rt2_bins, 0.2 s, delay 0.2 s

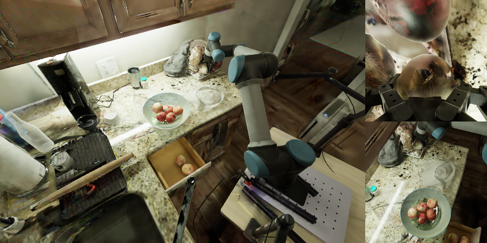R 771 -458 55, 20 -9 -97, -88 42 -22, 77. Camera 153 578 832, 41 -49 -77, -77 -64 0

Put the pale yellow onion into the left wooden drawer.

0 124 130 146 128 128 128 68
